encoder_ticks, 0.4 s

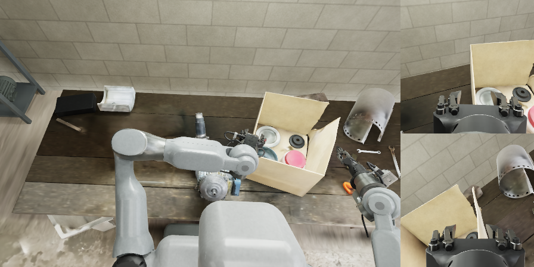R joints 47 -29 -61 121 135 -32 41, 443 -543 321, 83 -12 -54, -40 -81 -44, 59. L joints 133 82 -114 -102 -141 7 -72, 517 -187 327, 75 -31 -59, -36 -93 3, 59. Camera 12 37 1187, 50 1 -87, 3 -100 1
2583,1722,1355,3420,3582,1679,2517,59,3561,2983,753,882,445,2122,1234,59

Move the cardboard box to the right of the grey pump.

done
